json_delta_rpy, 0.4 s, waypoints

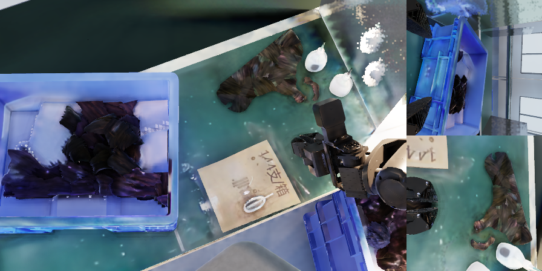R 387 -339 13, 57 0 -82, -1 -100 -1, 8. L 259 232 190, 95 -12 -29, -12 -99 3, 92. Camera 134 2 1101, 30 -12 -95, -38 -93 0

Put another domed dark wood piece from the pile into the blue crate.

{"right": {"position": {"x": -42.5, "y": -2.0, "z": -2.2}, "rotation": {"roll": -0.2, "pitch": 0.4, "yaw": 0.0}}}
